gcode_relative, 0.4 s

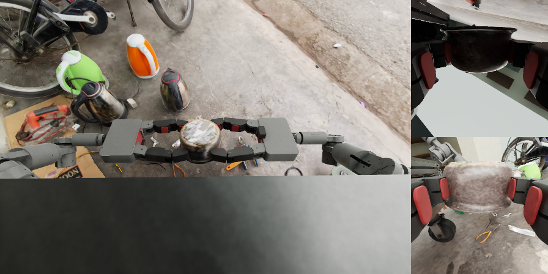R 431 -36 289, 1 100 -1, 96 -1 -30, 106. L 429 69 286, 0 -100 -1, 97 0 -25, 106. Base. Camera 139 1 955, 41 -1 -91, -1 -100 0

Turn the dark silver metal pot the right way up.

T1 G91 G1 X1.0 Y-0.6 Z-1.9 A0.0 B38.9 C-0.5 S106.0
T2 G91 G1 X-1.6 Y-0.5 Z0.1 A0.0 B40.2 C0.2 S105.8
